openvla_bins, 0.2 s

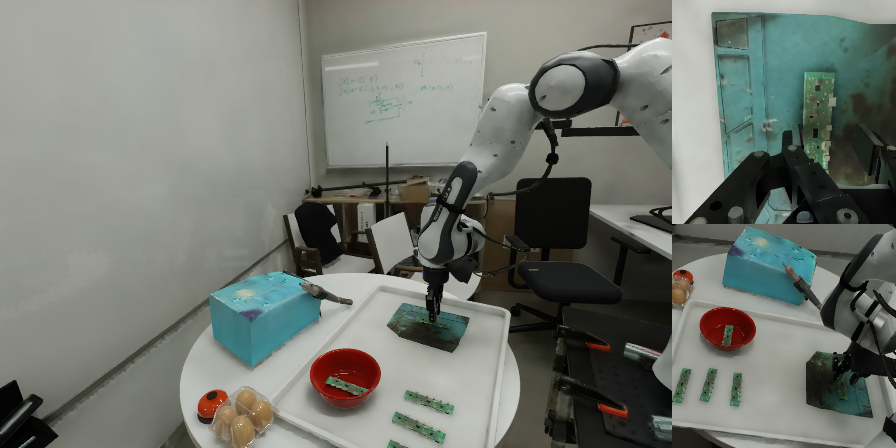R 298 274 985, 5 96 26, -49 25 -84, 44. Camera 590, -5 -96 -27

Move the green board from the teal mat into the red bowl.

128 133 129 128 128 128 129
